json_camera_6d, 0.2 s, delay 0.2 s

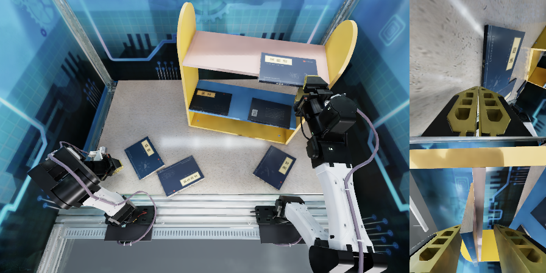R 318 -164 609, 0 -85 52, 0 52 85, 46. L -377 137 857, 51 10 85, 65 -70 -31, 0. Camera 849, -1 -50 -86
{"right": {"position": [0.318, -0.164, 0.609], "rotation": [1.000, -0.001, 0.006, -0.004, 0.523, 0.852], "gripper": 0.046}, "left": {"position": [-0.377, 0.137, 0.857], "rotation": [-0.563, -0.712, 0.419, 0.649, -0.695, -0.309], "gripper": 0.000}}

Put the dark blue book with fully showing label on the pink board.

{"right": {"position": [0.317, -0.164, 0.606], "rotation": [1.000, -0.015, 0.006, 0.002, 0.518, 0.856], "gripper": 0.046}, "left": {"position": [-0.377, 0.137, 0.857], "rotation": [-0.563, -0.712, 0.419, 0.649, -0.695, -0.310], "gripper": 0.000}}
